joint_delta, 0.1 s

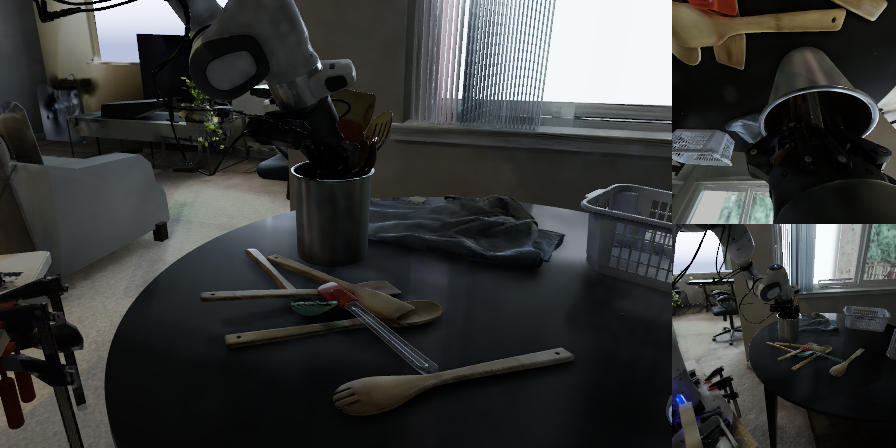R joints 3 23 7 -123 19 172 -35, 669 106 130, 42 15 -89, -44 90 -6, 10. Camera 417 -732 373, 26 90 -34, 96 -27 0

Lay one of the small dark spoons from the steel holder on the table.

R505491494500497490505491
